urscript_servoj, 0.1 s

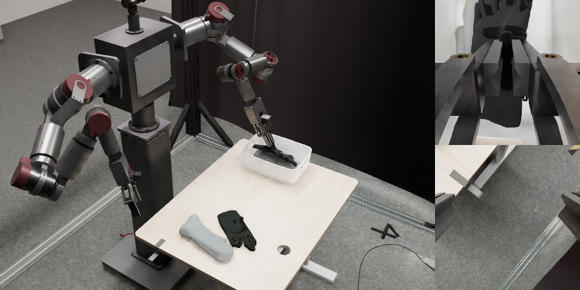R joints 137 -27 -87 -122 85 129 12, 322 -456 244, 32 3 -95, 63 -75 19, 82. L joints 30 68 -11 -111 -39 105 -97, 419 277 136, 43 11 -90, 3 -99 -11, 8. Camera 1203 -1302 1317, -46 69 -56, 83 56 0
servoj([2.3872, -0.4706, -1.5211, -2.1364, 1.4845, 2.2463, 0.2089]) # right
rq_move(3) # right
servoj([0.5163, 1.1891, -0.1917, -1.9447, -0.6755, 1.8316, -1.6890]) # left
rq_move(231) # left

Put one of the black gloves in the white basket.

servoj([2.3819, -0.4705, -1.5194, -2.1422, 1.4873, 2.2455, 0.2125]) # right
servoj([0.5802, 1.1969, -0.1760, -1.8967, -0.5936, 1.6868, -1.7156]) # left
rq_move(255) # left
